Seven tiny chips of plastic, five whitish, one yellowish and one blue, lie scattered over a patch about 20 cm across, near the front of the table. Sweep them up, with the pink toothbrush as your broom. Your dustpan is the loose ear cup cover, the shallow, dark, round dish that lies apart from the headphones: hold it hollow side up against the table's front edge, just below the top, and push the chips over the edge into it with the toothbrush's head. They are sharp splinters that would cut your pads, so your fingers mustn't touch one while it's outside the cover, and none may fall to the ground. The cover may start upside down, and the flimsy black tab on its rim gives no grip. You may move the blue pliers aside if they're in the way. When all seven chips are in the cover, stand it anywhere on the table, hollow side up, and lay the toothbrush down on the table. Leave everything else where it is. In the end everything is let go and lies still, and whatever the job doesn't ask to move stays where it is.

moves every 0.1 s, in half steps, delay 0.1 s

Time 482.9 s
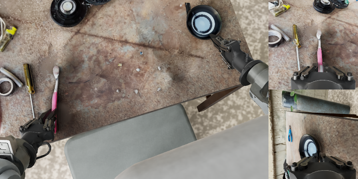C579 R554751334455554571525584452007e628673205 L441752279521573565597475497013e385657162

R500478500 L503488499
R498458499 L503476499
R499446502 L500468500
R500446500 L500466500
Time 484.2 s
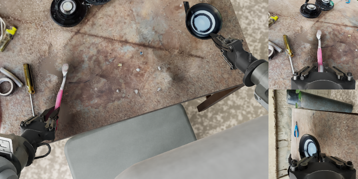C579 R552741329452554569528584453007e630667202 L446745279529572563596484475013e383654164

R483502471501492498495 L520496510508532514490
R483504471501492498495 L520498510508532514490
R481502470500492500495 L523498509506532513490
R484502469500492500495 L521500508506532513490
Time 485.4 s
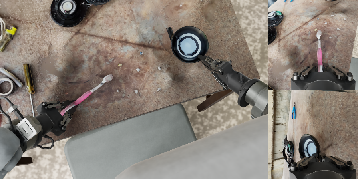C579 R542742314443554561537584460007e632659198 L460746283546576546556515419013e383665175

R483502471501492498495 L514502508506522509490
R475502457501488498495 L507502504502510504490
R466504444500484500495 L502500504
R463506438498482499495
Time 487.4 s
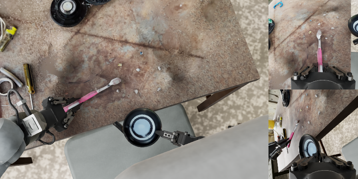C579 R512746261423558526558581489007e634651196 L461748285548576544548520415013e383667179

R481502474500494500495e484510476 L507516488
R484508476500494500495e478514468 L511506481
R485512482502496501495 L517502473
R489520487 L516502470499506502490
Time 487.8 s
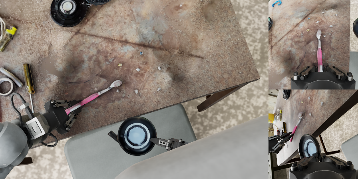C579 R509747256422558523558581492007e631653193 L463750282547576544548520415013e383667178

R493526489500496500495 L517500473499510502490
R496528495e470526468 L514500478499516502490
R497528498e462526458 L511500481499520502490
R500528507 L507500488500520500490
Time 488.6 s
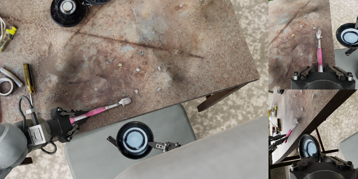C579 R508757254422558521559581493007e625660187 L466750275554577534530520407013e382665179

R501510505 L503500495500508500490
R501512503 L504502493500508500490
R499512502 L502502497500508500490
R498510499 L504500493500508500490
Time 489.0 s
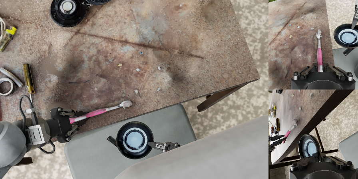C579 R508758255422559522559581493007e622661185 L467750274556577531525519405013e382665180

R498510499e487508487 L502500497499506502490
R498504499e487506487
R500502504
hold
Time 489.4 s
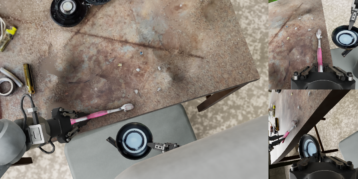C579 R508759254422558521558581493007e621662184 L467750274556577529523519405013e382665181

hold
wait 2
R491500506
R483498513503500499495
R484496511
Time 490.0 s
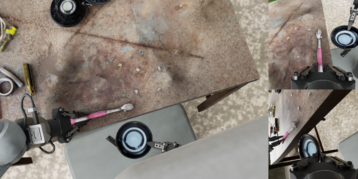C579 R507760256422559522559580494007e620663184 L467750274556577529523519405013e382665181

R488494509
R495498504 L500502488502516501490
R496496502 L502502478502534501490
R497498501 L500502477500540500490
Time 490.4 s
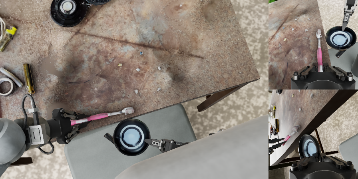C579 R506760257422559522559580494007e620665184 L468750271559578522511520402013e381666182

R497498501 L500500481500538500490
R498498499 L498482499502522501490
L497464512
Re493500493 L506468520501486498490
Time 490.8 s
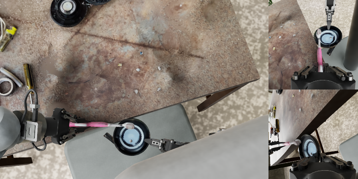C579 R506760257422559522559581494007e619665184 L468747269561578511494519402013e381666185

Re493500493 L513484522500472500490
L518492516500468500490
L521490515500468500490
L520492517500468500490e513520482
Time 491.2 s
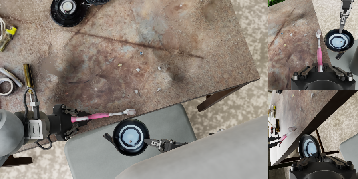C579 R506760257422558522559581494007e619665184 L469746274556579525516519403013e382667183

L523492516501470498490e517528484
L523494516501472498490
L521498515500472500490
L523498516500470500490
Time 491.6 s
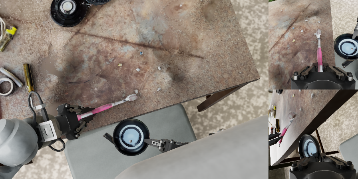C579 R506759257422558522559581494007e619665183 L472745278548579537537520409013e385672181

L523500516501470498490
R510500499 L519500514501474498490
R521500501 L517500510499476497490
R527502502 L509514505499486502490e440424602
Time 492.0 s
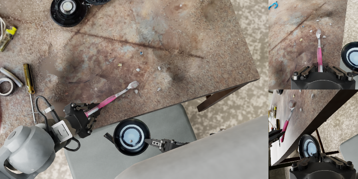C579 R507759257422558522558581494007e619664184 L476746281543578546555519418013e386674184

R527502505 L497528501499496506490e464452574
R527504505 L498524492
R529504506 L502512492
R530506504 L511502486
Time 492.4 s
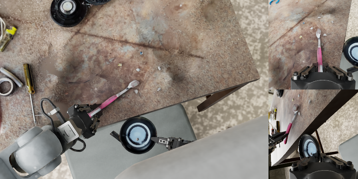C579 R512759258422558523558581494007e622661185 L476749281539579547555520419013e380667194

R530506504e526484523 L517502475
R527506505e528484527 L518500474497504501490
R524504503 L515500479497508501490e493486515
R520504503 L509498489500506500490
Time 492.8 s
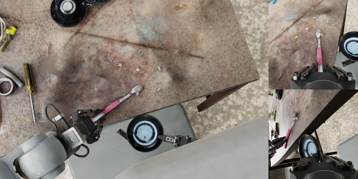C579 R517759260422558522558581494007e625659188 L478750277540580545553519418013e380667194

R515504502 L506498494501510498490
R515504502 L505496496501512498490
R513504501e518490520 L500498500502512501490
R513504501e519490523 L501498498500512500490
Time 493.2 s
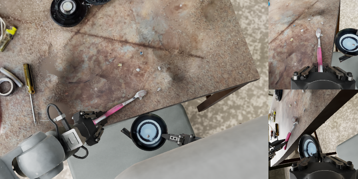C579 R519759261422558523558581494007e627657189 L480750275544580542547520414013e379664196

R511506497 L500498500500510500490e492484516
R507504500 L500500500502516501490e492480521
R504504505 L503500495500526500490
R501504503 L501500498500516500490
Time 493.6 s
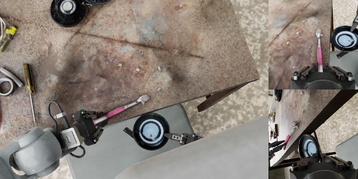C579 R520759261422558522558581494007e629656191 L481750274549580535534519408013e378662198

R501504503 L497498505
hold
hold
hold
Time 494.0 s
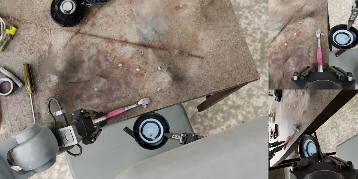C579 R520759261422558522559581494007e629656192 L480750274549580534533519408013e377661200

hold
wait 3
L501500494499508502490
L502500489499518502490
L502500489500522504490
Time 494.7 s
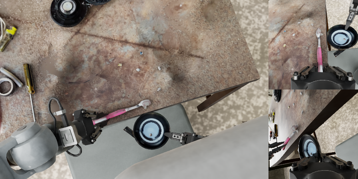C579 R520759261422558522559581494007e629657192 L481749273551580531527519406013e377660200

L501502491500520504490
L505502484501528503490
Re509496512 L504504479499536502490
Re509496512 L499486495499522502490
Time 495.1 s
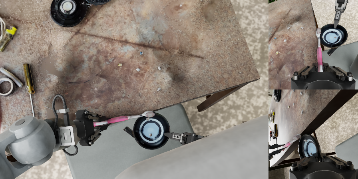C579 R520759261422558523559581494007e629657192 L482749269555581520507519402013e376658203

L493468512
L506470529502488501490
L519482542502476501490
L532490543500472500490
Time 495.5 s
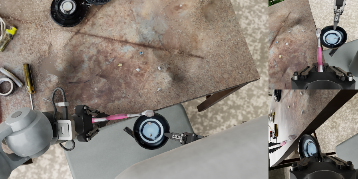C579 R520759261422558522559581494007e630656193 L483745276552582525516520403013e377659208

L531494542500472500490
L529500541500474500490
L528506538499474502490
R512500500 L519510535498480503490e508440617
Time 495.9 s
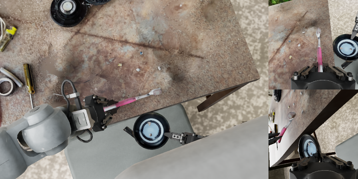C579 R520759261422558522559581494007e630656193 L490744283548581534534518408013e380661217

R523500500 L506514532500484507490e515460587
R532500505 L503524518501490503490
R531500507 L502530504
R530500509 L496526495
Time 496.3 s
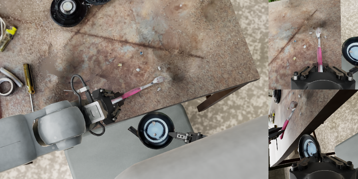C579 R525759262422558522558581494007e632653195 L490747288543582537540520410013e382654232

R528502508e519480523 L505516489e507480527
R528502508e519480526 L509508482e505472534
R524502503 L506502478
R518500504 L507502476
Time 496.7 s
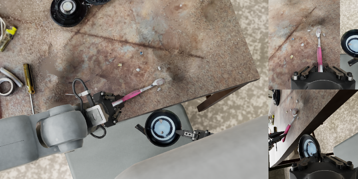C579 R530759263422558522559581494007e634650197 L491749285543582538540520411013e383652235

R516500505 L506502483499504502490e506478525
R513500506 L504504486497506501490e507464535
R514500504e511490516 L501500494499508502490
R511498505e511488516 L500502493499508502490
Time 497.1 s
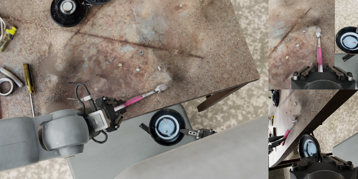C579 R532759264422558523558581494007e635649199 L493749282544583535537519409013e383648239

R511500502 L503502495500508500490
R506500506 L502502497502518501490e512452538
R502500508 L502502497501528503490e516434550
R500498507 L493502503501518503490
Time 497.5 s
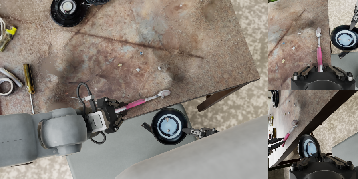C579 R533759264422558522559581494007e636648200 L494749280548583529525519405013e384643243

R501498505 L492502505
L498502499
L500502500
hold
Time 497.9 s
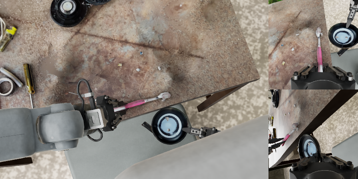C579 R534759265422559522559581494007e636648201 L493749281548583529523520405013e386638246

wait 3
L500502488499518502490
L502502478499534502490
L498500480501538503490
L498500480501538503490
L496484495502522501490
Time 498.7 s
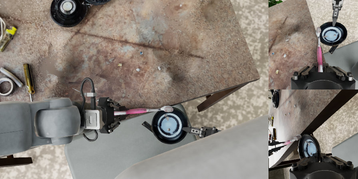C579 R534759265422558522559581494007e636648201 L494749276554583514496519402013e387632249

L493468512502506501490
Re505496510 L487472520500486500490
Re507496511 L483484525500472500490
L480494521500466500490
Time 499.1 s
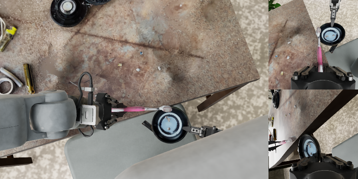C579 R534759266422558522559581494007e637648201 L491745280551584521507520402013e385630246

L484492518500466500490
L481494519500466500490
L480494521501466498490
L481498519498466499490
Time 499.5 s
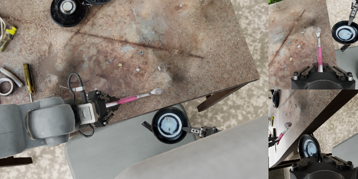C579 R534759265422558522559581494007e637648202 L487744285545584532529520406013e383634242

L484500518498468499490e499510497
L486500519500468500490e503504507
L482502517500470500490
L482504517500470500490
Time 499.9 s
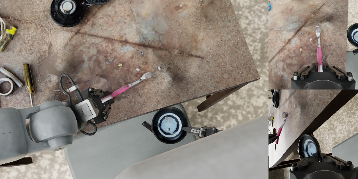C579 R534759265422558522559581494007e637648202 L483745289536584541550520416013e382637241

L480506521500466500490e505514508
L485504517498470499490e510502518
L489502514500478500490
L491514511502488501490
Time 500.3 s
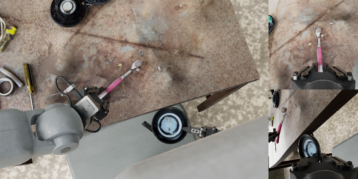C579 R534759265422558522559581494007e637648202 L479746293526584548567520428013e384640242

L499526502
L503524495e515492526
L505514491e516482531
L511504486
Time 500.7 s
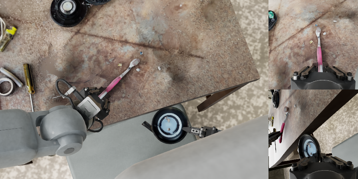C579 R534759265422558522559581494007e637648202 L480750292526583548568520429013e385641245

L515502479
L521502473497506501490
L520500475497512501490e513482522
L517500480497520501490e511466523
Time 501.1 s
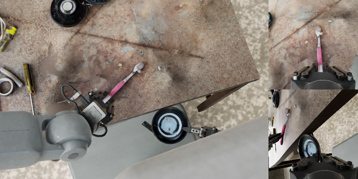C579 R534759265422558522559581494007e637648202 L483750288527584547565520427013e387639249

L514498485500526500490
L507498488500526500490
L506500487499526502490
R491502495 L506500490501526503490e514460520
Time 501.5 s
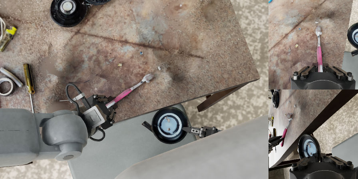C579 R534759265422558522559581494007e637648202 L486750285536585540550519415013e389633252

R483502490501500498495 L506500490501526503490e515460521
R484498492 L501500494499516502490
R483496497 L499500495500512500490
R485498498 L501500491500514500490
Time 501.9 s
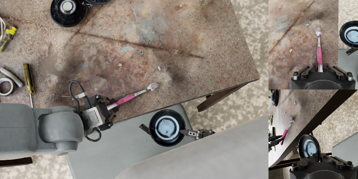C579 R531760263423559522560580494007e637648201 L487750283540585535537519409013e391628254

R482498498 L500500493500514500490
R486498501 L502498497502510501490
R491498504 L500498496501510503490
R494496506 L502498492499512502490
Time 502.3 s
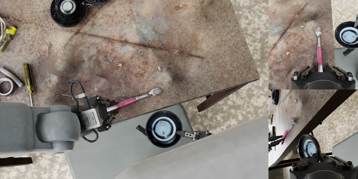C579 R529760263423559522559580494007e636649201 L488750281543585531529520406013e392625255

R496496507 L501500491500512500490
R498498508 L501500494500512500490
R499498506 L500500496500508500490
hold
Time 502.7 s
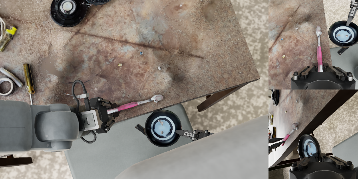C579 R529759263422559522559580494007e636650201 L488750280545585527522519404013e393623256

hold
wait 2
R496500502
R493500503499500497495
R492500502 L500500496501508503490
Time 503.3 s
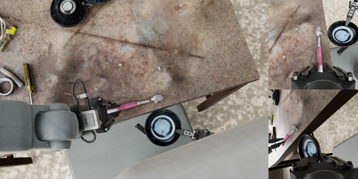C579 R529760264423560522561579494007e636650201 L488750280545585527521519404013e393622257

R493496500 L501500491500516504490
R497498498 L500500488500520504490
L500500488501520503490
L500500481499528502490
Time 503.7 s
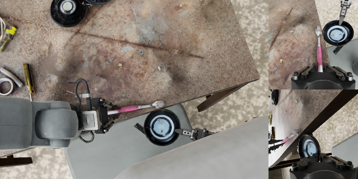C579 R528760264423560522561579494007e636651201 L489750277546586521508520402013e395619258

L502500478499536502490
Re493502489 L495484497501522503490e502476497
Re493502489 L494468510e486476480
L478472536503488499490
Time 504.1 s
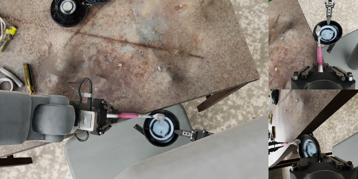C579 R528760263423560522560580493007e635651200 L488747275548587513492519402013e396615258

L461486549501478498490
L462496543500480500490
L461498544500480500490
L456498548500478500490
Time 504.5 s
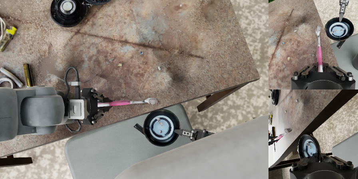C579 R528760264423560522560580494007e635651199 L481745283547586520506519402013e391613252

L459498548502480501490e473512467
L462500547502480501490e474518470
L457502551500476500490
L463502541500480500490
